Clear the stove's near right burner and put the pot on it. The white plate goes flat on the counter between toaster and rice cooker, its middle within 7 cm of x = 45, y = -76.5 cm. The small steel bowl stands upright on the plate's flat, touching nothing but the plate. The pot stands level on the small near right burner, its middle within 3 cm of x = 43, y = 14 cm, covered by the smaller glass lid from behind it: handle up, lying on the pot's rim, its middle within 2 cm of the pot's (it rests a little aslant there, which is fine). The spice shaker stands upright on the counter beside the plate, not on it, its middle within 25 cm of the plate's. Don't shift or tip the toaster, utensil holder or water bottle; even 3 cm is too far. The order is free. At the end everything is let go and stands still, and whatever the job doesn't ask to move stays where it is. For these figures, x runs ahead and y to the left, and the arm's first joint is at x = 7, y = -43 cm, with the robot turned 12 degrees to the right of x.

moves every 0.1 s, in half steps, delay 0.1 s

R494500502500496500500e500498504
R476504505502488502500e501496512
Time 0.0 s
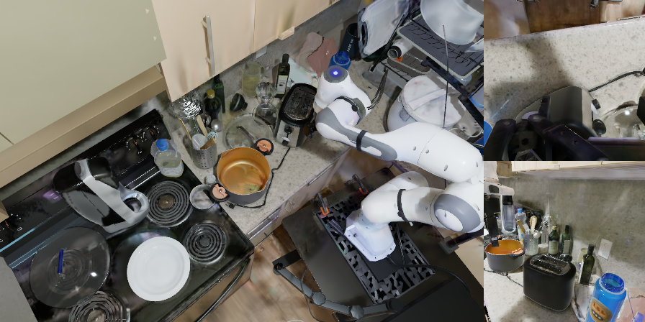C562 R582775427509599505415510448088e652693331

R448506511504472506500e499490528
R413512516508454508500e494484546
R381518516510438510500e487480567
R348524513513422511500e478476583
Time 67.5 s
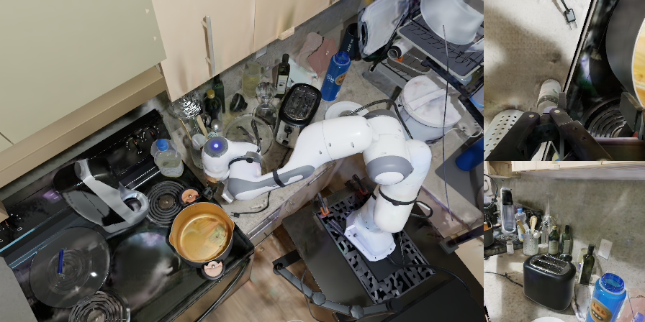C562 R484796375492600504442499418062e604696366

R505548556520500531500
R501544554522496533500
R502536546520496531500
R504532540515494527500
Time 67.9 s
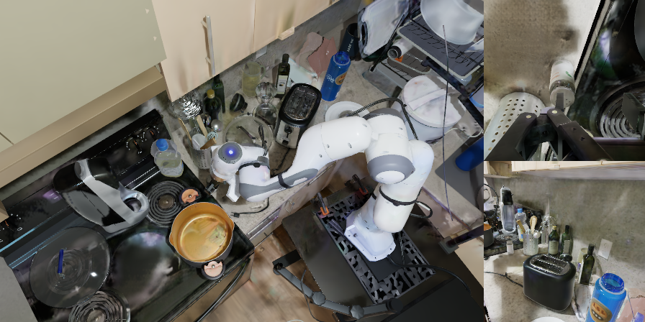C562 R482804383479597515443500418062e605695367

R504526534513494525500
R501520530513494523500
R501518524511496521500
R501512514507496516500
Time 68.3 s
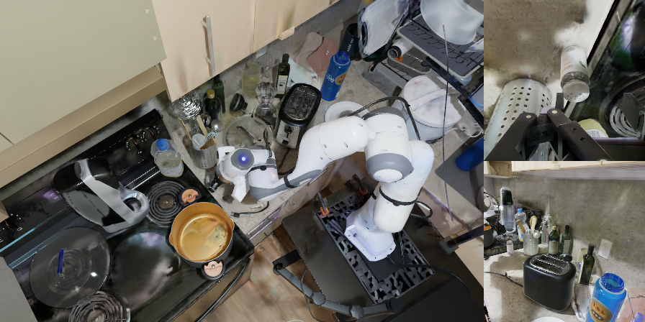C562 R482809389469593521445501417062e605695368

R500510506505496514500
R496510504505496514500
R494512504505496514500
R494516504503496514500
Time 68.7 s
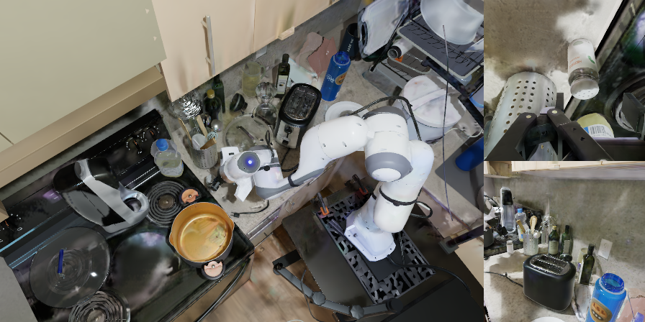C562 R482810391464590525446502416062e605695369

R494516504503496512500
R494514500500496510500
R496508494500496508500
R496504490498496506500
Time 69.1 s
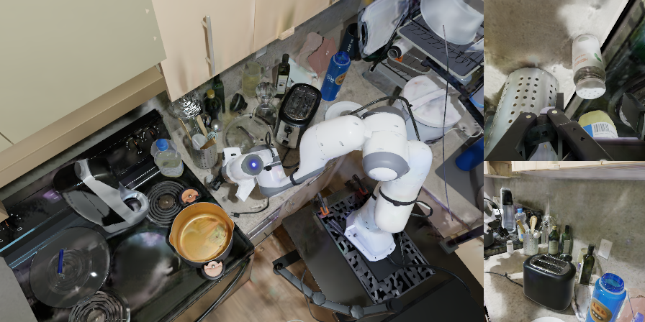C562 R482812393462588527446502416062e604696369

R498502490498496506500
R498500490496496506500
R498502490496496504500
R500502492
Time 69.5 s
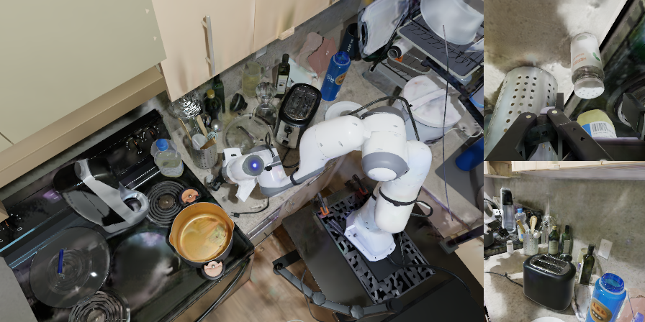C562 R481812393460588526447501415062e604696369

R502502494
hold
hold
hold
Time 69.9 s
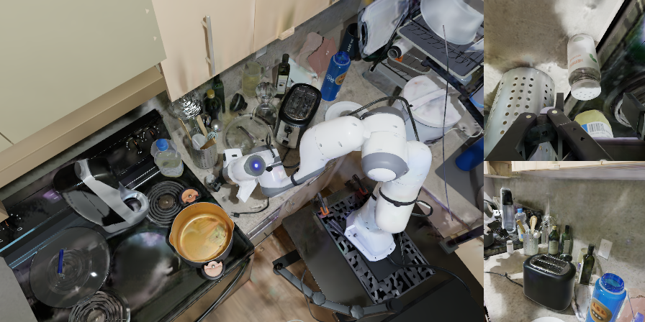C562 R481813392459588525447500415062e604696369

hold
hold
hold
hold
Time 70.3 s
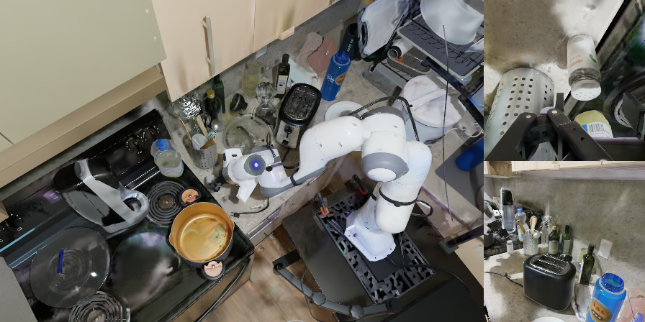C562 R481813392459588525448500415062e604696369

R492518506500502498500
R483538511498504496500
R475556517498506494500
R465564520498506494500
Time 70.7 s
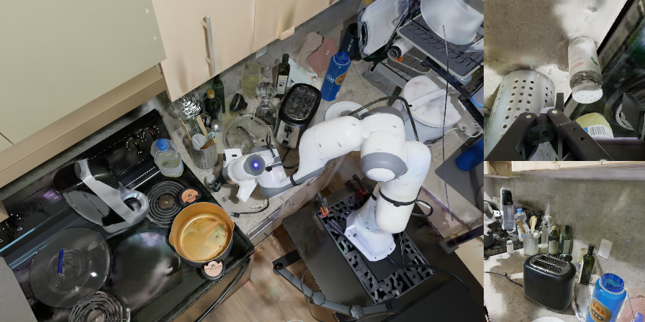C562 R482816393461589524447500415062e602697370

R463554518498504496500
R461548516
R463540514
R467534512
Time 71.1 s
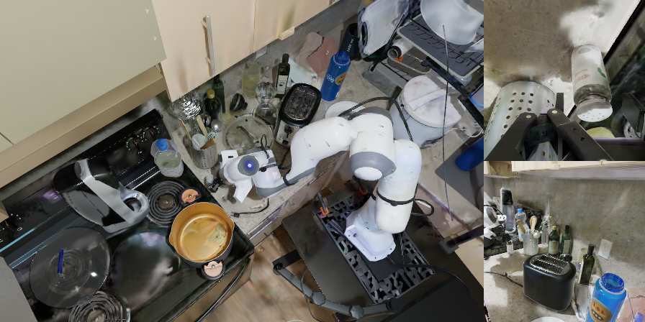C562 R479823395463590524447500415062e596701372

R470524509
R472520509
R474518509
R474520509
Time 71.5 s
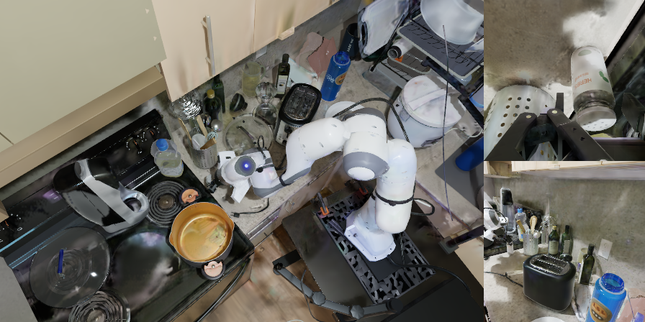C562 R477826395464590523447500415062e593703372

R476518509
R476520509
R476520509
R478514509
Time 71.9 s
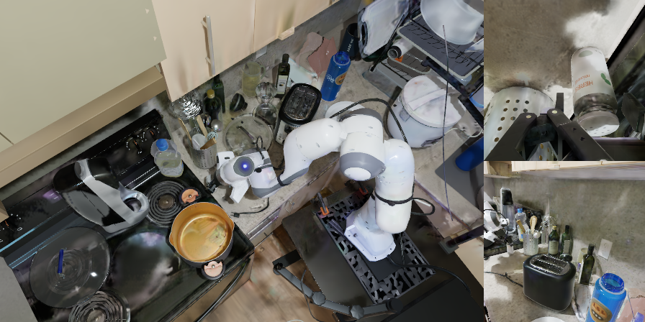C562 R476828396464590523447500415062e592704373

R480510507
R480506507
R482504505
R484504505502504504460
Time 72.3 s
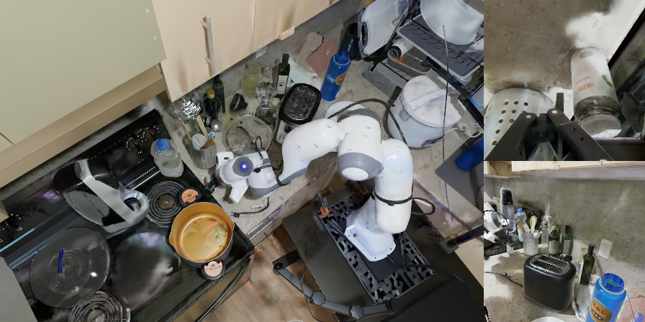C562 R476829396464590523447500415062e591705373

R484504505502504504460
R486504505500502502460
R490504502500502502460
R494504502500500500460
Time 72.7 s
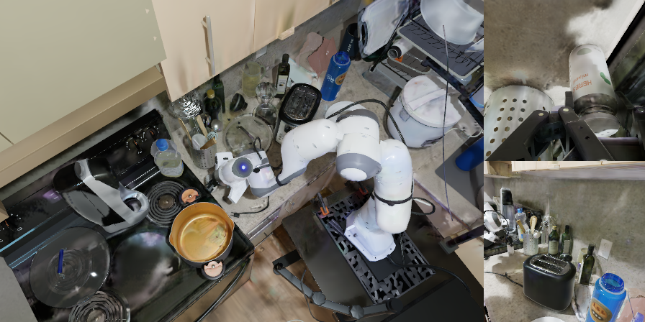C562 R474829397462589524446500416045e590705373

R500504502500500500460
R502504500500500498460
R504504500
R504504500
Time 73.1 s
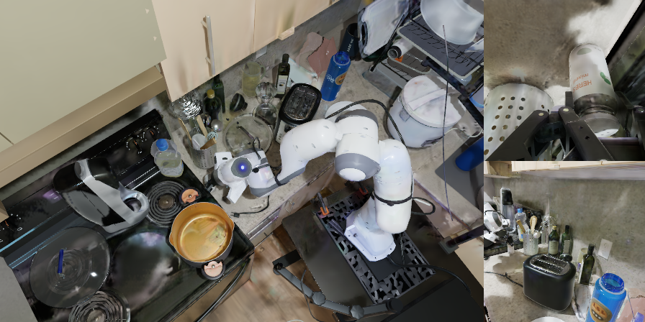C562 R473829397462589524446500416045e589706373

R504504500
R504504500
R504504500
R504504500
R504504500
R504504500
R504504500
R504504500
R504504500
R504504500
R514478491
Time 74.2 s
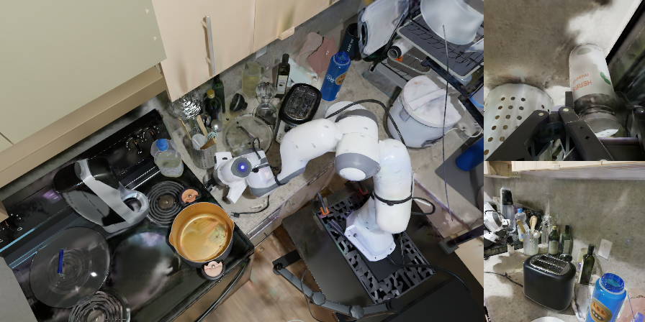C562 R473829397462589524446500416045e590706373

R521452485
R551422485500510500490
R580390488500518502490
R610370503502528504490
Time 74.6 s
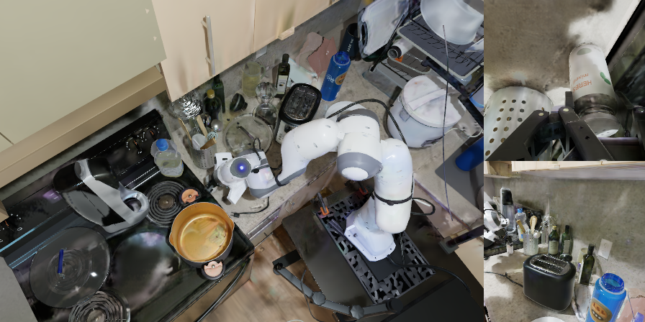C562 R476828395465590524444500417045e592704373

R596388503502524504490
R611392509502530506490
R623398512500536506490
R635394517500542506490
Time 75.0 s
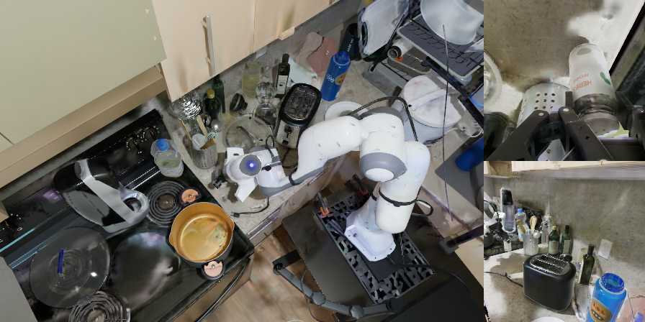C562 R489815397470590530433502426045e607695368

R645388521500544506490
R611406513500534508490
R613406513500534508490
R613410513498536508490
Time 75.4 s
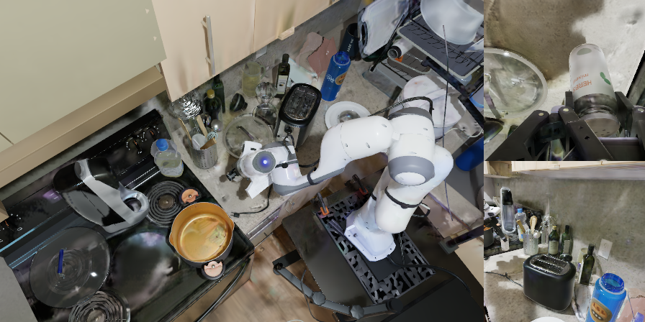C562 R505804400476590536420503439045e622689362

R621408516498538508490
R611410515500534510490
R601418513500530510490
R570438505500522510490
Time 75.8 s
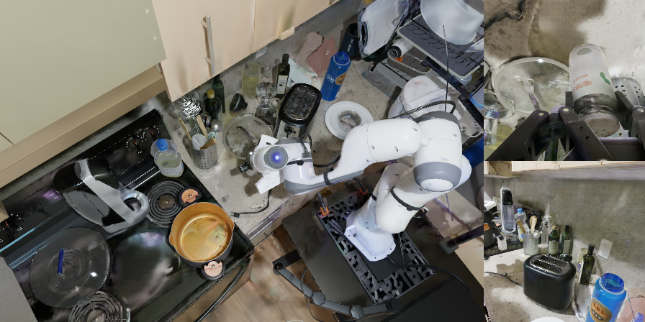C562 R520795403483590540412504453045e635687358

R544458500498514510490
R524472497498508510490
R512480497498506508490
R508480500498504508490
